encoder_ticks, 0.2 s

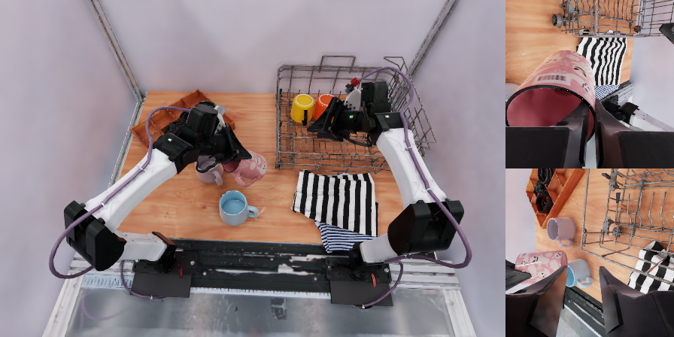R joints 8 83 81 -41 -32 29, 349 -156 264, 54 61 -58, 10 -73 -67, 38. L joints -32 72 67 -33 16 -52, 261 51 250, 49 -64 -60, -2 -69 72, 6. Camera -199 11 928, 52 3 -85, 4 -100 -1
2133,2987,2965,1582,1684,2373,38,1680,2868,2814,1675,2228,1459,6

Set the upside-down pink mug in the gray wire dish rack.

2159,2923,2897,1646,1631,2465,48,1710,2816,2741,1841,2284,1388,0
